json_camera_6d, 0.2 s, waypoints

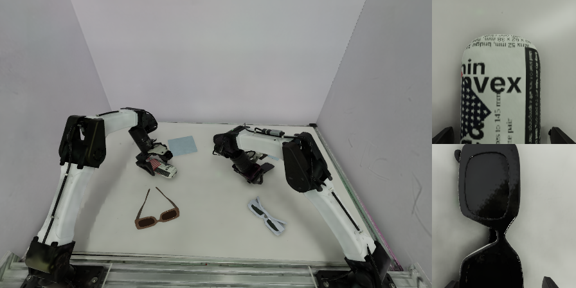R 153 135 848, 45 57 69, 60 37 -71, 64. L -245 96 887, 37 82 44, -45 57 -69, 80. Camera 679, 1 -76 -66
{"right": {"position": [0.153, 0.135, 0.848], "rotation": [0.655, -0.735, 0.173, 0.603, 0.371, -0.706], "gripper": 0.064}, "left": {"position": [-0.245, 0.096, 0.887], "rotation": [0.814, -0.056, -0.578, -0.451, 0.565, -0.690], "gripper": 0.080}}

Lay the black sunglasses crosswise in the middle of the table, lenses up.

{"right": {"position": [0.155, 0.131, 0.855], "rotation": [0.681, -0.707, 0.192, 0.613, 0.406, -0.678], "gripper": 0.063}, "left": {"position": [-0.255, 0.077, 0.876], "rotation": [0.819, -0.060, -0.571, -0.443, 0.565, -0.696], "gripper": 0.080}}
